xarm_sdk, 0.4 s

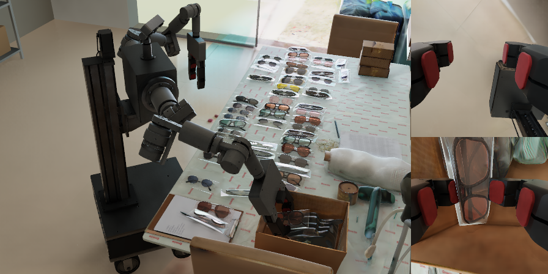R 383 -831 70, 44 -6 -90, -63 -74 -26, 14. L 460 434 44, 0 0 -100, 2 -100 0, 106. Base. Head -40 40. Camera -343 -1895 1324, 29 77 -56, 94 -35 0
right.set_servo_cartesian([382.6, -831.0, 69.5, -163.9, -21.2, -46.4])
right.set_gripper_position(111)
left.set_servo_cartesian([460.1, 434.5, 43.9, -180.0, 0.0, 1.1])
left.set_gripper_position(850)
base.move(0.0, 0.0, 0.0)
head.move(-40.0, 40.0)

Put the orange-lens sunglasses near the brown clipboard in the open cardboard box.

right.set_servo_cartesian([384.5, -829.2, 59.0, -163.7, -21.1, -46.4])
right.set_gripper_position(283)
left.set_servo_cartesian([460.1, 434.4, 43.7, -179.9, 0.1, 1.0])
head.move(-39.9, 39.9)
